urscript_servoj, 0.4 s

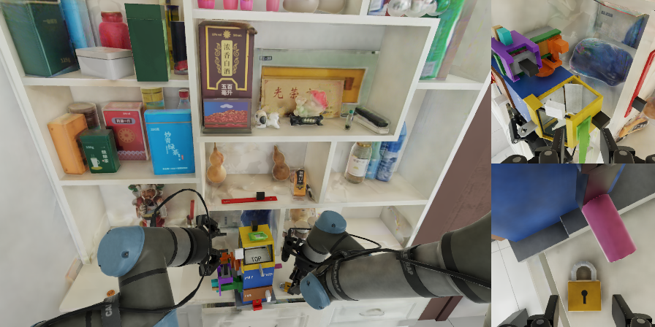R joints -58 -104 -130 -26 99 -37, 457 -124 25, 9 25 -97, 94 -34 0, 52. L joints -70 -52 -142 -44 46 -75, 396 110 299, 61 -51 -61, 73 8 67, 36. Camera -95 108 817, 86 -9 -50, -8 -100 3
servoj([-1.0087, -1.8095, -2.2624, -0.4608, 1.7280, -0.6538]) # right
rq_move(104) # right
servoj([-1.2229, -0.9098, -2.4774, -0.7762, 0.7947, -1.3004]) # left
rq_move(150) # left

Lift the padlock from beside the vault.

servoj([-1.0071, -1.8258, -2.2639, -0.4445, 1.7279, -0.6521]) # right
rq_move(103) # right
